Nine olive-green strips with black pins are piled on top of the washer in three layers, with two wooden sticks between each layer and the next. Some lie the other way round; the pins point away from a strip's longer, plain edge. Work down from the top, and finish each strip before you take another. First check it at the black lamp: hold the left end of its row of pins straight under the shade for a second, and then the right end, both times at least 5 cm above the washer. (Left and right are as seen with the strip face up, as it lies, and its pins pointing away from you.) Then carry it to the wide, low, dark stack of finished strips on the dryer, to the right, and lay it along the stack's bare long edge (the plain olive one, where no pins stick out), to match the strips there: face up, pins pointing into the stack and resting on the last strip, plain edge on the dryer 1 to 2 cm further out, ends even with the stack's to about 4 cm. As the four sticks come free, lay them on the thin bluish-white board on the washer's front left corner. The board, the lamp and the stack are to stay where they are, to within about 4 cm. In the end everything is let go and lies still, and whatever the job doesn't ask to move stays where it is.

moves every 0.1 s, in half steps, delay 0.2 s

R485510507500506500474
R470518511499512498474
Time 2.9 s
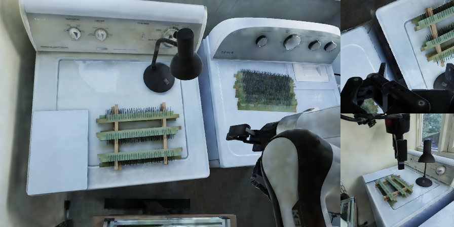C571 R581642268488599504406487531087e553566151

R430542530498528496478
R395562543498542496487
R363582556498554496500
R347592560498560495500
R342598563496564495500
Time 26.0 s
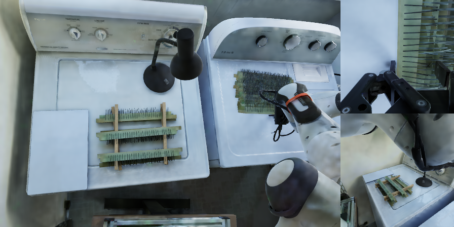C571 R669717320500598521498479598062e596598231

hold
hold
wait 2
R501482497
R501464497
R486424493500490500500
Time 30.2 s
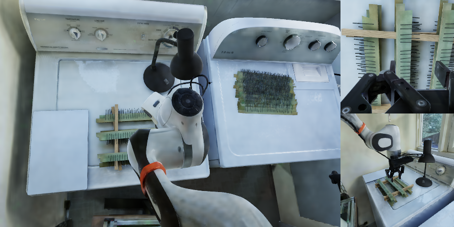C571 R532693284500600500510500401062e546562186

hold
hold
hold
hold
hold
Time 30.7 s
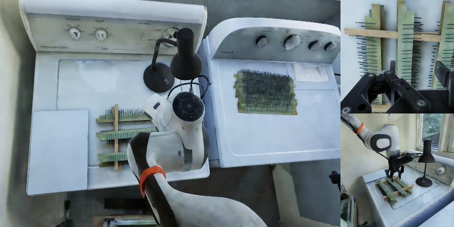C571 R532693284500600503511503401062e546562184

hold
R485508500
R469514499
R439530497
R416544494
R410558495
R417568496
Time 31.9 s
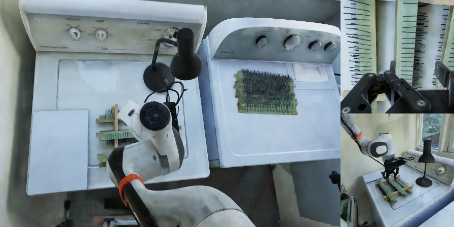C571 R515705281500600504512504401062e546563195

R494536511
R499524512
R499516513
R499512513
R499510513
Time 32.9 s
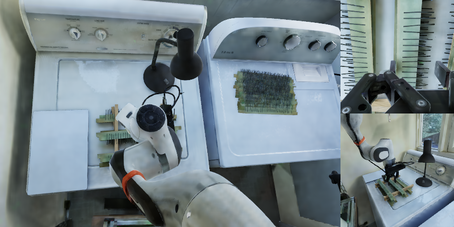C571 R515711282500600503511503401058e547565202

R496502502500500500460
R497502499500500500460
R497502499500500500460
R497502499498500501460
hold
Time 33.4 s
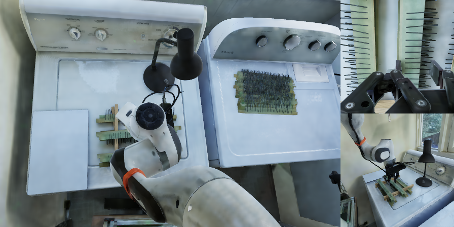C571 R515712283500600503511503401047e547565203

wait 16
R497484499
R497464499
R504418509498492496490
R513376518499482494490
R534366555502454481490
R550374587505430472490
R566408606507416468490
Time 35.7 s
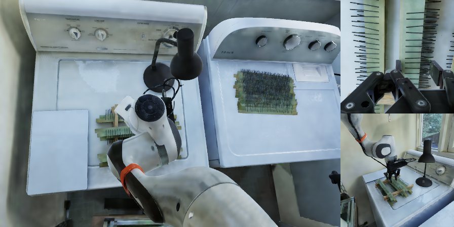C571 R514701288502600503518503402047e547565201

R573442618508410465490
R569470605507420473490
R561488591503430479490
R544494568502446486490
R532494551502458490490
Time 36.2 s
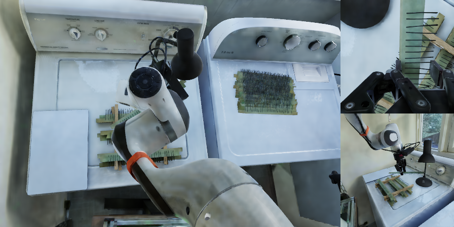C571 R524689306516598515560502420047e548565201

R519492531502474495490
R512488517501482497490
R508488507501488497490
R508486503502492499490
R510488502502492499490
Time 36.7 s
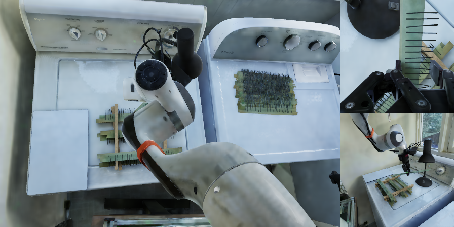C571 R528690314518597519574500432047e550566206

R509488500502492499490
R508488499
R507490497
R502490495
R501492493
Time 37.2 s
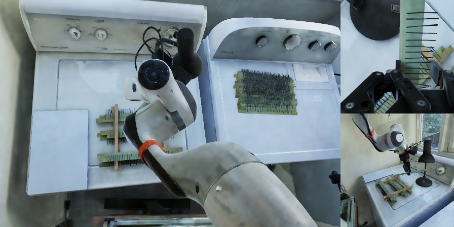C571 R529690315517596520576500435047e550566206

R499494492
R500498491
R502502490
R501502493
R500502496
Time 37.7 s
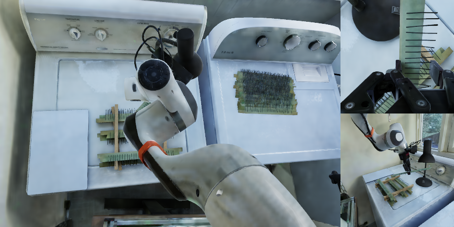C571 R529688315517596521576500436047e550566205

hold
hold
hold
hold
R502498486500508500490
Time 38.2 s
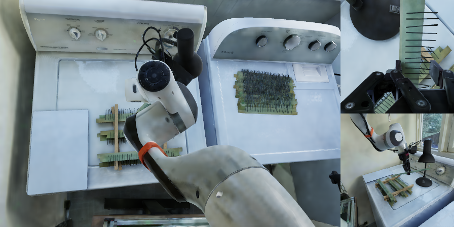C571 R529689314517596521576500435047e550566204

R505496472501516497490
R516490433504538494490
R523484402507558490490
R546480378505580491490
R560476367502594495490
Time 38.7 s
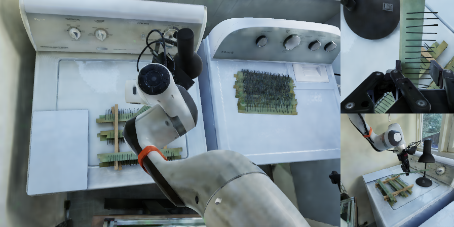C571 R531689309520596518567500426047e549565200

R582478390497604508490
R596482417496608520490
R607492465498608529490
R612502500499608538490
R604510541505608540490
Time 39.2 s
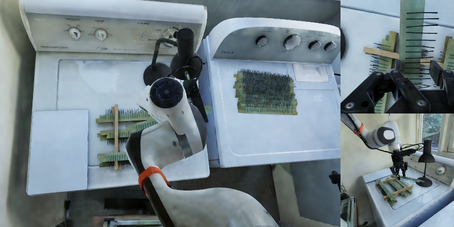C571 R544686290519598503511501401047e548562188

R594516572507606539490
R572520601510600533490
R556526619511594528490
R540528618507580521490
R530528609505568515490
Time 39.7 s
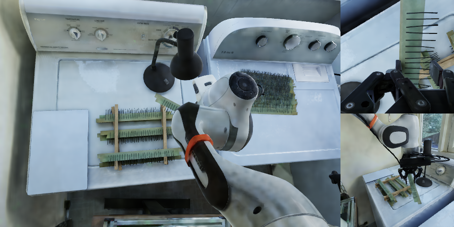C571 R563686299497600505448502415047e553563192

R519524590502550510490
R513520571501538506490
R507516549500524504490
R504512533499516503490
R504512524498510501490
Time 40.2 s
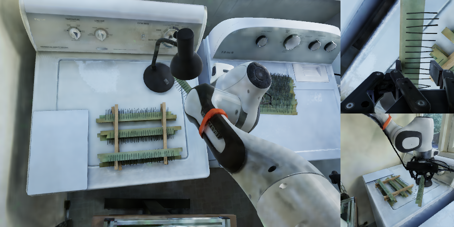C571 R567689312492599510424501434047e557565202

R503510521498506501490
R502510519
R504510518
R503512516
R500510511
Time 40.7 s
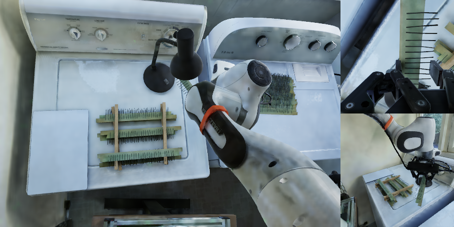C571 R568689313492599511423500437047e558566204

R499506507
hold
hold
R502496495
R504496494
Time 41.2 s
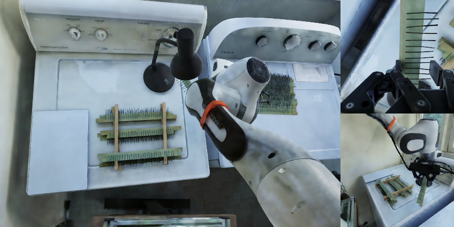C571 R567691316491599510422499438047e559567207

R504498494
R504496494
R502496495
R499496494
R499496494
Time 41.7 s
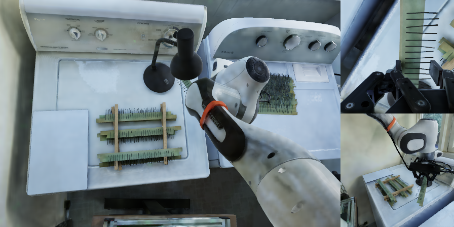C571 R568691316492599510422500437047e559567207

R499496494
R499498494
R499498494
R499500494
R499500494
R499502494
R500502496
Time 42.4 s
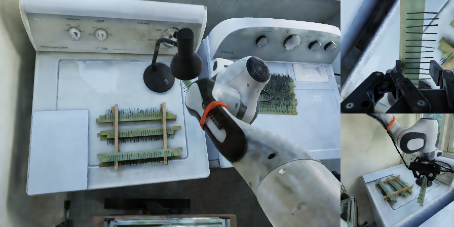C571 R568690315492599510422500437047e559567207

hold
hold
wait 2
R516502501500512500490
R534504502499522498490
R576512503497548499490
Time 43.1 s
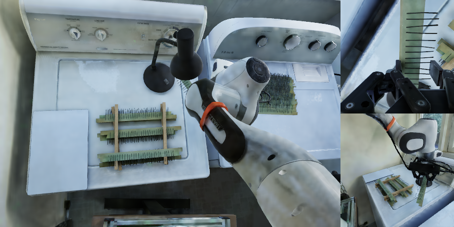C571 R568690315492599510421500438047e559566206

R611518507497568497490
R643526510497586499490
R661532517496598500490
R670538526497604503490
R673542533496606506490
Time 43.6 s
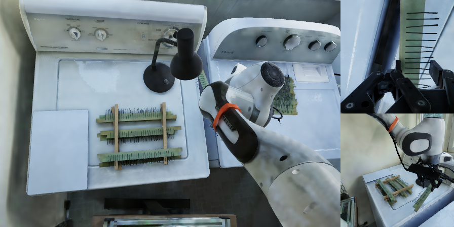C571 R587691312497600509403499477047e562567208

R673544538497606508490
R671546539497606512490
R669546540499606516490
R667546539502608519490
R668546540505608522490
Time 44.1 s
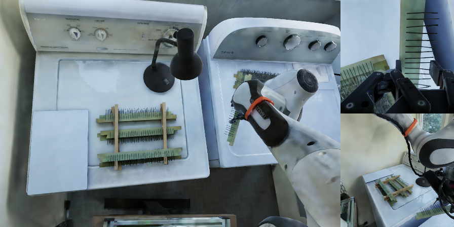C571 R620696312500600508411496545047e571573215

R668546540507608521490
R663546540511604519490
R659546540512600517490
R638544538511586515490
R620542538512574512490
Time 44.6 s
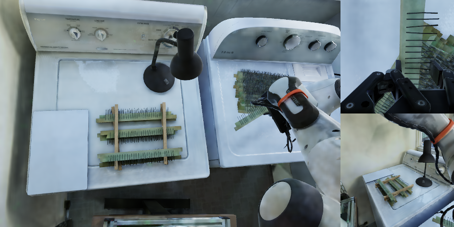C571 R651700314499599514461486591047e582582224

R589536536509554511490
R566532534508540507490
R540526530505524506490
R521524526504514505490
R513520523504506505490
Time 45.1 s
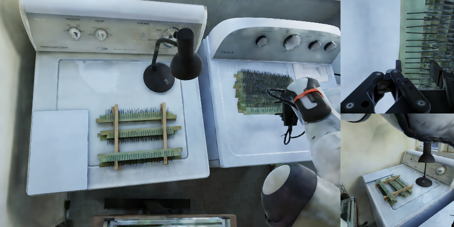C571 R668703316501598519495481598047e588589229

R508520518504504505490
R508520518502502505490
R507520516
R508518514
R506514508
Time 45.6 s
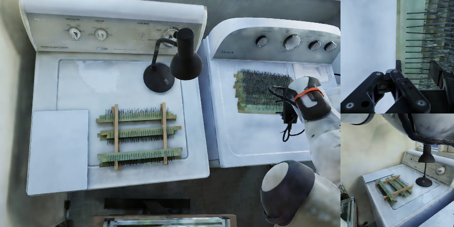C571 R668704318500598520498480598047e589591230

R504508505
hold
R498496501
R497494499
R497496497
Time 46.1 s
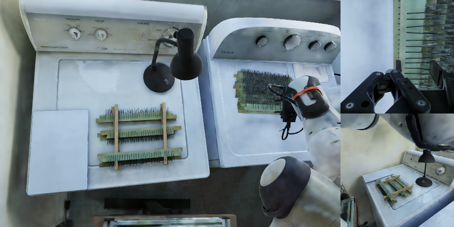C571 R669707319499598520499480598047e591593232

R497498497
R497498497
R497498497
R497498497
R497498497
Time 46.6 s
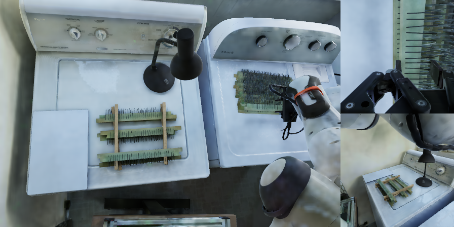C571 R670706319499598520498480598047e591593232

R497498497
R496504491
R496510486
R495526480
R497540475
R499546478
R502548486
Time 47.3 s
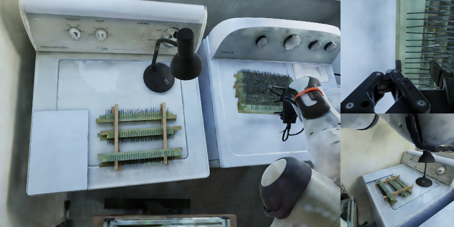C571 R669709317498598520498480598047e591594231

R505544496502502495490
R507540501502502495490
R508532503502502495490
R508526503502502495490
R510518502502500495490
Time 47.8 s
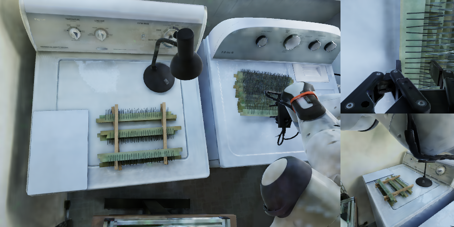C571 R668715315497598520499480598047e592595232

R510512502502500495490
R511510504502500495490
R511510504502502495490
R509510505502502495490
R506510504
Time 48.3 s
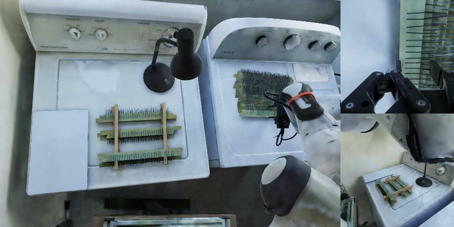C571 R668716315497598520498480598047e592595232

R503508501
hold
hold
hold
hold
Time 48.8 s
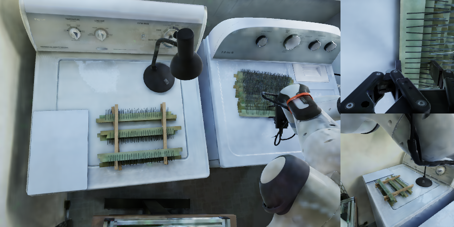C571 R669718315499598521498479598047e593596233

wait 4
R500498500500500500515
R500498500500500500515
R500498500500500500515
R500498500500500500508
hold
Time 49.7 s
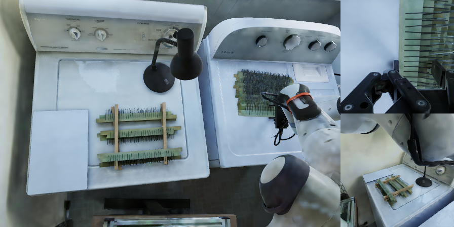C571 R669718315499598521498479598057e593596233

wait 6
R499478498
R499460498
R483422492498490501500
R466390483496480502500
R421392461494450501500
